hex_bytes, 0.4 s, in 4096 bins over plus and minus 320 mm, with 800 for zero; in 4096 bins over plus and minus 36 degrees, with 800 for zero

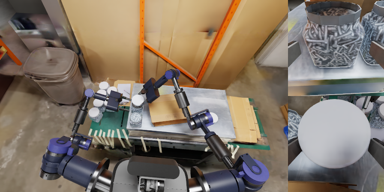R -4 1025 620, -58 81 -9, -18 -1 98, 88. L -100 1114 617, 93 34 -11, -12 0 -99, 90. Camera 1360, 2 85 53, 100 -2 0

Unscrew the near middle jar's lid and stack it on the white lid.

80080080080080080078E80E7FD7EE800800800000
